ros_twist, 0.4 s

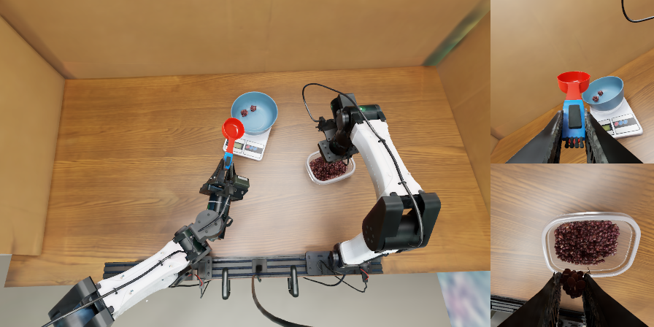R 310 -236 148, -1 0 -100, 27 -96 0, 19. L 267 80 251, 98 -19 0, -17 -84 -51, 20. Camera 31 26 908, 34 0 -94, -4 -100 -2

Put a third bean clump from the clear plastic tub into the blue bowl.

right_twist: {linear: {x: 0.088, y: 0.107, z: 0.010}, angular: {x: 0.15, y: -0.17, z: 0.05}}
right_gripper: {position: 0.008}
left_twist: {linear: {x: 0.000, y: 0.000, z: 0.000}, angular: {x: 0.00, y: 0.00, z: 0.00}}
left_gripper: {position: 0.008}
